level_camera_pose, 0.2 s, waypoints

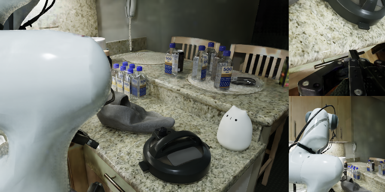R -160 421 557, 78 63 5, 32 -33 -89, 0. Camera 501, 0 41 91, 100 0 0
R460605389578563505532467411000

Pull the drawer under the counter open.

R458618393578562506533467412000
